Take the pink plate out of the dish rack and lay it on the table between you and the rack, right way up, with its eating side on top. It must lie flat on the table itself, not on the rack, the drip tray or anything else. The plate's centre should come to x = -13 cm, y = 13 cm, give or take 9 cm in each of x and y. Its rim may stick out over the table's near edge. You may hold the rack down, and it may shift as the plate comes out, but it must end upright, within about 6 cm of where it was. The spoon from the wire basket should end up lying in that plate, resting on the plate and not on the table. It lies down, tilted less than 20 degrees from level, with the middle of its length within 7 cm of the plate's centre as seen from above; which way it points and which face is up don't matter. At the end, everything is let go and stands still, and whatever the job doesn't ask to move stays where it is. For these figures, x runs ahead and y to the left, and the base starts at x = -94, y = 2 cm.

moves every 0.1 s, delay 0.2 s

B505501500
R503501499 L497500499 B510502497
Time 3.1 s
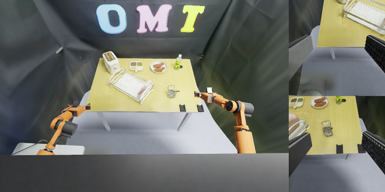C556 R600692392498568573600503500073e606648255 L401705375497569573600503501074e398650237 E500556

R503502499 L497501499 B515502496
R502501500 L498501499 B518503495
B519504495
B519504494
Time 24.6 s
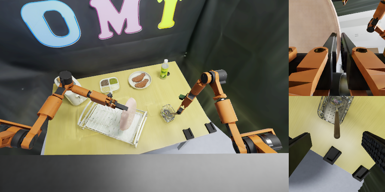C556 R563696360491599508562500579073e600637286 L480667344593527474521405476005e392630291 E500556

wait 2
R493502496501498502500 L500501496500500502495
R486504493502497503500 L500501493500499504495
R478508488502495505500 L499503488501498507495
R471510484503493506500 L499503485501498509496
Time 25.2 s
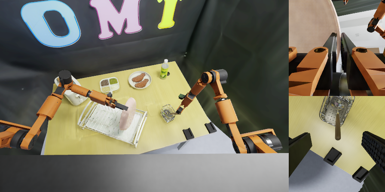C556 R561696359488599509561500579073e600638284 L480666343592530475524406475005e390631289 E500556

R472510484503494506500 L499503485501498508496
R473510485503494506500 L499503484501497509496
R471510485503493506500 L499503482501497511496
R470510484503493506500 L499504481501497512496e481501487
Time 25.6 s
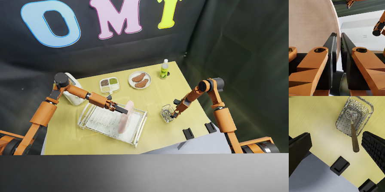C556 R550699354479597512554501584073e599641278 L480666337589541478535410476005e385633282 E500556

R482507490502496504500 L499503489500498507496e486499494
R482510491501497504500 L498504489501498507496
R474515489502495505500 L499504483501497511496
R472516488503494505500 L498504479501498512495
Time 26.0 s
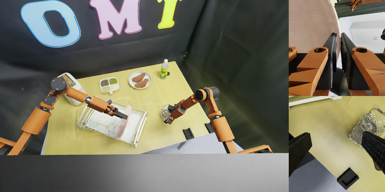C556 R539703349470594514546501589073e597645270 L480668330582555483551417477005e379634277 E500556

R484510492501497503500 L499503489501499507496
R485513494501498502500 L498507490501498507496
R477520493502496503500 L497511484501497510496
R474522492502495504500 L497512481501497511496e493499497
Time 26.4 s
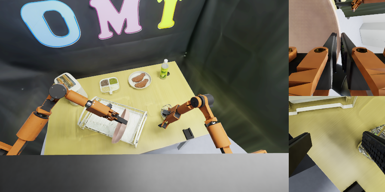C556 R530709345464592515541501591073e595647265 L479669324574566486563425479005e377635274 E500556

R484514494501498503500 L499507488500498507496e493497501
R483514494501498502500 L498509489501499507496
R477521493502496503500 L497515485501497511496
R474524491502496504500 L497517482502497512496
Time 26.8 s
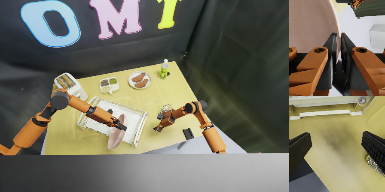C556 R522715342460590515536501593073e592647262 L478673318566574488571433480005e375635272 E500556

R484514495501498502500 L497511489501499507496e499500500
R482513496501498502500 L497513487500498508496e500499502
R476519497501497503500 L495519483501496513496
R477517496501497503500 L497517482501498511496
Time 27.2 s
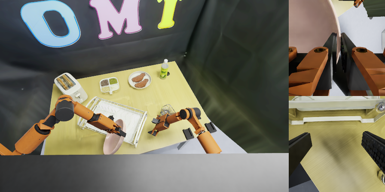C556 R512724339455588515532500595073e588648260 L476680311553584492583446483005e378636271 E500556

R479512501 L498520483501497513496
R476511506 L497527482501495517496
R483505504 L499517488501498510496e511502504
R488502505 L500517492501498510496e511499509
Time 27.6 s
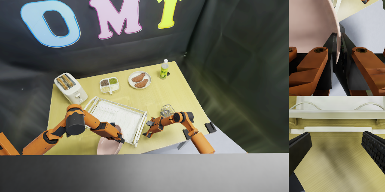C556 R504730339452587514530501595073e584647261 L475687304538593495592462487005e383638271 E500556

R485503509 L497527491502496516496
R482501511 L500531490502496518496
R484500510 L500532492501495518496e532499515
R486499509 L499531496501495516496e526493522
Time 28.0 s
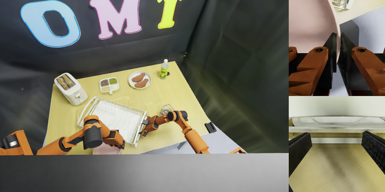C556 R497731342453587514530501595073e578645266 L474699299514599498599486493005e394639274 E500556

R488499508 L499526500501498514496
R490500506 L499520501501498511496
R495500503 L500510500501498505496e508492517
R495500504 L501509500501498505496e506488522
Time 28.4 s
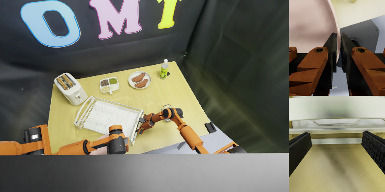C556 R492731345452587514530501596073e574643270 L473711298493600499600507498005e406638279 E500556

R494500504 L499511502500499506496
R493499505 L501510503500499505496
R495501503e501498508 L500509501500499505496e510491515
R496500502e502498507 L500507501501499504496e507488519
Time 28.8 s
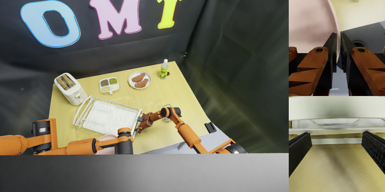C556 R490731346453587514529501596073e572641272 L473714298487599499599513501005e410635284 E500556

R498501502 L500505502
R497500502 L501504501500500502496
R497500502 L500505500e506493511
R497500502 L501505501500499502496e506491513
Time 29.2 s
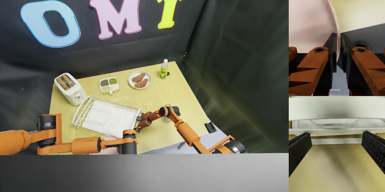C556 R489731347452587514529501596073e572640274 L473717298482598500598518502005e413632288 E500556

R496500502 L500504503501499503496
R497500501 L501503501
hold
Le500496505
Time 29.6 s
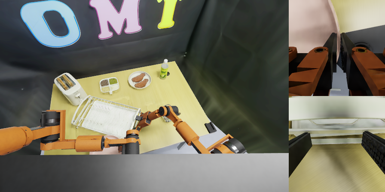C556 R487731348452587514529500596073e571640275 L474719299479598500598521503005e416630291 E500556

Le500496506
hold
hold
hold
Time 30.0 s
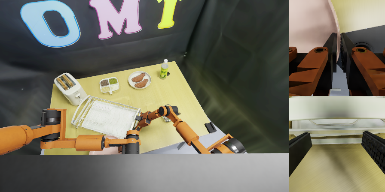C556 R487731348452587514529500596073e571640275 L473719298478598500598522503005e416629292 E500556

hold
R507498498500499500465 L499505498
R515495496500499500465 L498510497500500502496
R524490495500501499474 L497517497
R531488494499502498493 L499522497500500502496e509498501
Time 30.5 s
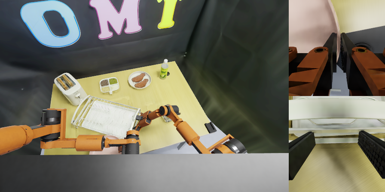C556 R488729348452587514529500596055e573641274 L473720299478597500597522503005e417629292 E500556

R529489495 L499521497500500503496e511497503
R528487499499503498500 L499520499
R531485499498504497500 L501521501
R532484499498504496500 L501521501500500501496
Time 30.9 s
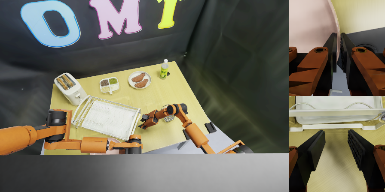C556 R499723347454587515530500595036e581644270 L472729297474597500597526503005e420629291 E500556

R522490500499503497500 L500514500
R521490500499502497500 L501510501e508497503
R528486500498504497500 L501511504e508496504
R532484500498504496500 L502512506
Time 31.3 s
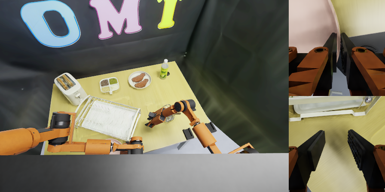C556 R510717346458590515535501594036e587645269 L472736298473596500596527503005e423630290 E500556

R522490500499502497500 L501508503
R521490500499503498500 L501505501
R528485500498504497500 L500506502
R531483501498504496500 L500507502
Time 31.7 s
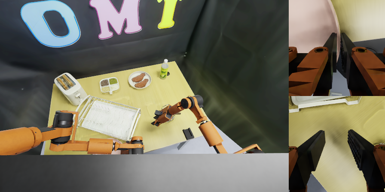C556 R522711346463592515541502591036e593645269 L473740300473596500596527503004e426629290 E500556

R521490501499503497500 L501504501
R522491505499503497500 L500502500
R529489508498505496500 L500503500
R533487510497506495500 L500503500
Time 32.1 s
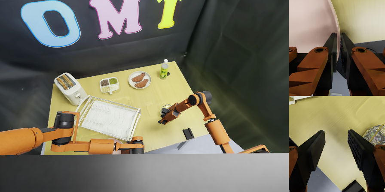C556 R532706346468594514545502589036e597645270 L473741300473596500596527503004e427629290 E500556

R520493506498503497500
R519495509499503497500
R528494514498506495500
R531493516497506494500
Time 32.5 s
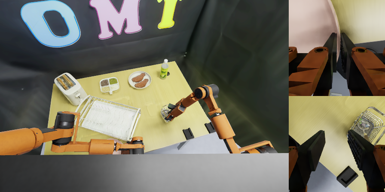C556 R542702350474596512551502586036e600643275 L473742300473596500596527503004e427629289 E500556

R521495512498504496500
R521497513498505497500
R528498516497506495500
R527498514498505495500
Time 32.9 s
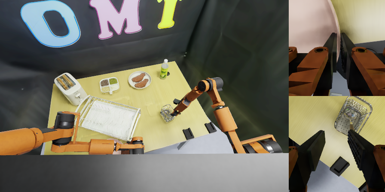C556 R554700356482598510558502582036e602639281 L473742300473596500596527503004e427629289 E500556

R516510512499503497500
R509523509499502498500
R504516505
R500514502
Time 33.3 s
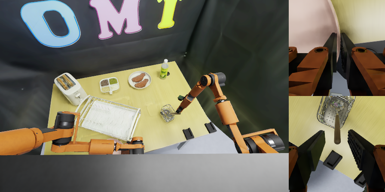C556 R562702362488599509563500578036e603637285 L473742300473596500596527503004e427629289 E500556

R498518501
R499517500
R499512501
R499510501
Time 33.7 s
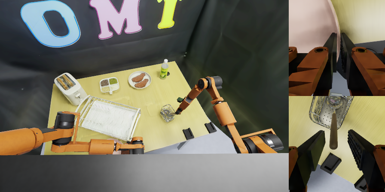C556 R562709363488599509563500577036e602638285 L473742300473596500596527503004e427629289 E500556

R499509500
R500508500
R500506501
R500505500
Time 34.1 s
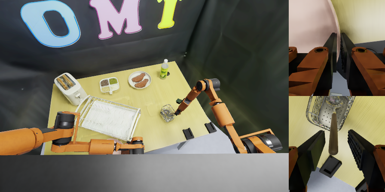C556 R562713363488599509563500577036e601638285 L473742300473596500596527503004e427629289 E500556

R500505500
R500506501
R500506500
R500503500
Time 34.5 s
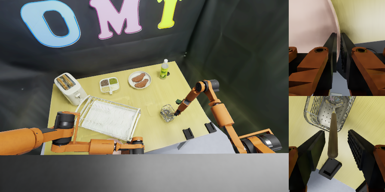C556 R561715363488599509563500577036e601638284 L473742300473596500596527503004e427629289 E500556

hold
hold
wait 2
R499501498500500500464 L500500500500500501528
R497501496500500500464 L500500500500500501528
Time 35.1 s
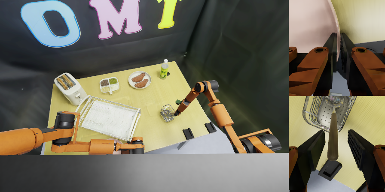C556 R561716363488599509563500577036e600638284 L473742300473596500596527503004e427629289 E500556

R498501497500500500475 L501501500500500500523
R499501499500501500487 L500501500500500500505
R500501500500501500487 L501496500
R500501500500500500487 L502491500
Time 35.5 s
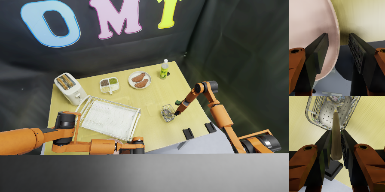C556 R561716362489599509563500578014e600638284 L473742300473596500596527503031e428629290 E500556

R501496499 L502483502
R503491498 L501476503
R505485496 L493469507500501499500
R506480495 L485463510500502498500
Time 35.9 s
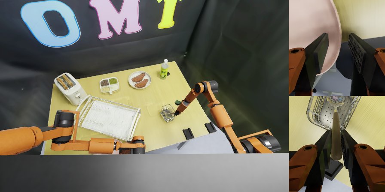C556 R561715362489599509563500578014e600638283 L474736300472596500596528503031e425628292 E500556

R505473497 L475463514501503498500
R504467497 L466463519502503497500e454478527
R502463498 L460468522502504497500e448473526
R502460500 L457472524501505497500
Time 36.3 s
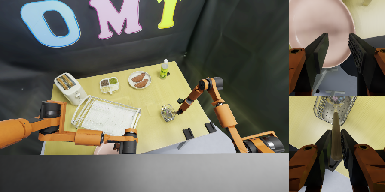C556 R563705360489599509563500578014e603638284 L466721304476597502597524499031e412623299 E500556

R501472500 L463480521501504497500
R501484500 L467488519502502497500
R501488500 L471490518502502497500
R500492500 L480494512
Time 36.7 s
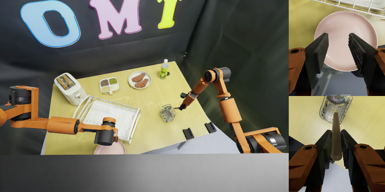C556 R563691360489599509563500578014e604636287 L448710313481598505598519493031e390612307 E500556

R500497501 L480494512501502498500
L474493515501504497500
L470492518501503498500e467476502
L480495512e479482502
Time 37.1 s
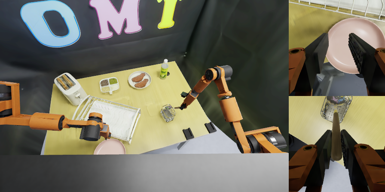C556 R563689359489599509563500578014e604636288 L440707318485599507598516490031e379607307 E500556

L480494513501502498500
L474493516501503497500
L471493517501502497500
L479495512501502498500
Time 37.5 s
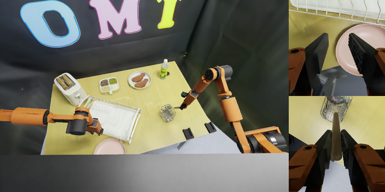C556 R563689359489599509563500578014e604635288 L428703325489599509598513485031e367598306 E500556

L483496510501502498500
L484496510
L485496509501501499500
L488497507
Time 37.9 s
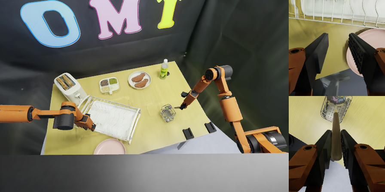C556 R563689359489599509563500578014e604635288 L421701329492599510598510482031e358593303 E500556

L490498506500500499500
L493499505
L494500504500501500500
L496500503e495503494
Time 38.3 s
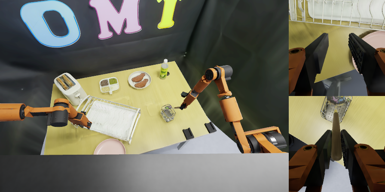C556 R563689359489599509563500578014e604635288 L416700331493599510598509481031e353590301 E500556

L496499503e495504493
L496500503501500499500
L496500502
L495500502
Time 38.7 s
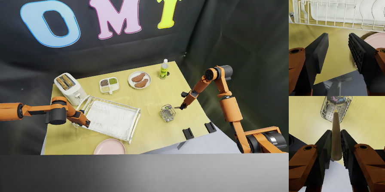C556 R563689359489599509563500578014e604635288 L414699333494599511598508481031e352590300 E500556

L497500502
hold
hold
hold
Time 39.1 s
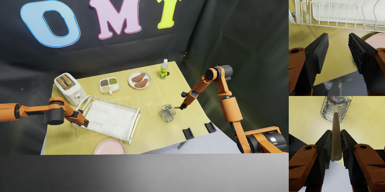C556 R563689359489599509563500578014e604636287 L413699333494599511598508480031e350589299 E500556

hold
R494500496500499501490
R489499492501498502490
R480498487502495505490
R473498482502494507490
R480499486502496505490
R480499486502495505490
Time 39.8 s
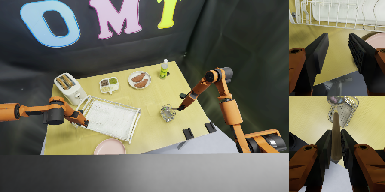C556 R558687355484598510560502580014e604637285 L413699333494599511598508480031e350589299 E500556

R474498482503494506490
R471498480503494507490
R482499488501496505490
R482500487501496505490
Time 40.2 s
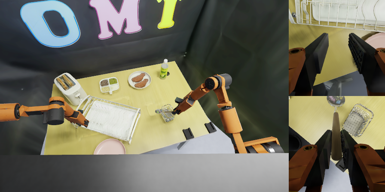C556 R546686348473595513552504585014e602641277 L413699333494599511598508480031e350589299 E500556

R474499482503494506490
R470499479503494507490
R481500487502496504490
R482502488501496503490
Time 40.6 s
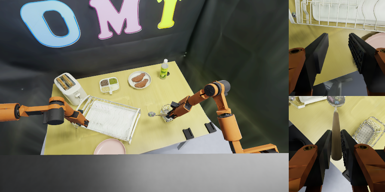C556 R538685342465593513546505588014e601644272 L413699333494599511598508480031e350589299 E500556

R474503483502495505490
R471503480503495506490
R482502487501497504490
R483504487501497503490
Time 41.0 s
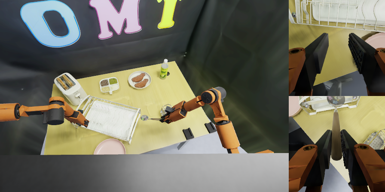C556 R526686335456589514539505592014e598646265 L413699333494599511598508480031e350589299 E500556

R474506483502496505490
R471507480502496505490
R482505487501497503490
R482505487501497503490
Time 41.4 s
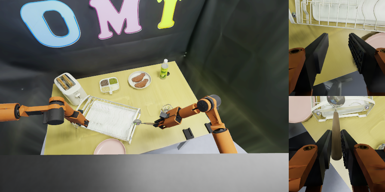C556 R517688328450586513534505594014e596648258 L413699333494599511598508480031e350589299 E500556

R475507483502496504490
R471508480502496505490
R482505487501497503490
R483505488501497503490
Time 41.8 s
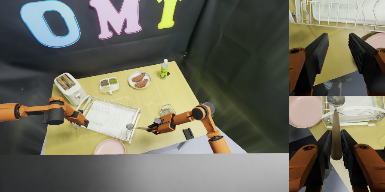C556 R507690322445582513529504596014e594650252 L413699333494599511598508480031e350589299 E500556

R475507483502496505490
R471508480502496505490
R482506487501497503490
R483508489501497503490
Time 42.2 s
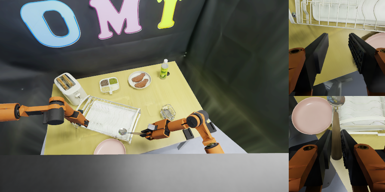C556 R499692316440579512524504597014e592650247 L413699333494599511598508480031e350589299 E500556

R477513484502497504490
R474516481502497504490
R476519482501497504490
R478522485501497503490
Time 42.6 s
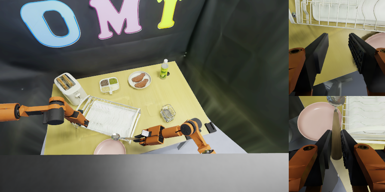C556 R489697309435575511519502598014e590651241 L413699333494599511598508480031e350589299 E500556

R479524485501497503490
R487514491
R488515491501498502490
R483523488501498503490
